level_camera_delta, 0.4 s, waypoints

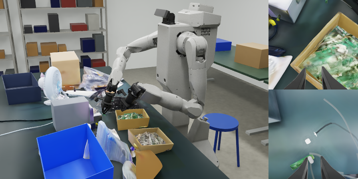R -235 876 1889, -33 94 -9, -27 -1 96, 19. L -73 752 1669, -42 82 37, 65 -1 76, 24. Camera 892, 0 34 94, 100 0 0

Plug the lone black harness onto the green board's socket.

R514460504500500500501 L500500500500500500501
